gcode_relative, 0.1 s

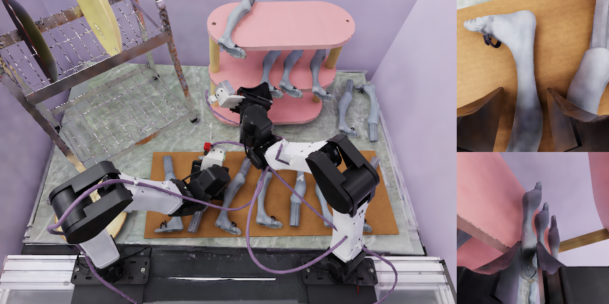R 470 -98 222, 100 -4 6, -7 -44 89, 18. L 259 45 24, 75 -20 -63, -25 -97 1, 53. Camera -184 19 944, 52 -2 -86, 0 -100 3

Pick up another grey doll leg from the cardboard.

T1 G91 G1 X-0.2 Y-0.2 Z-0.8 A0.0 B0.0 C0.0 S0.0
T2 G91 G1 X0.0 Y0.0 Z0.0 A0.0 B0.0 C0.2 S53.7
